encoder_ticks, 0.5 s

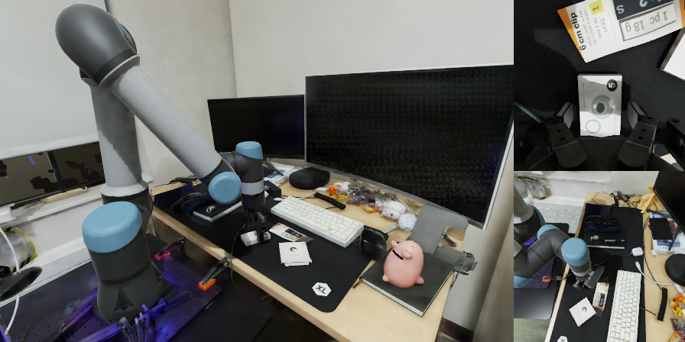R joints -224 -84 141 -147 -90 -9, 352 -151 28, 0 0 -100, -57 -82 0, 64. Camera -249 -547 506, 80 50 -34, 51 -86 -6
-495,1088,3651,379,1022,1947,64

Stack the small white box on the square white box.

-496,1069,3642,411,1023,1946,0
